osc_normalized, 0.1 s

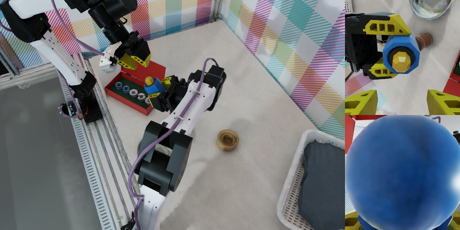R 215 75 229, -57 75 -33, -80 -59 3, 50. L 188 126 309, 34 -46 -82, -53 62 -57, 45. Camera 46 -413 865, 23 50 -83, 91 -42 0

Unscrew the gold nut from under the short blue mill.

[0.000, 0.000, 0.000, 0.000, 0.000, 0.000, 0.18, 0.001, -0.001, 0.004, 0.000, 0.000, 0.000, 0.03]
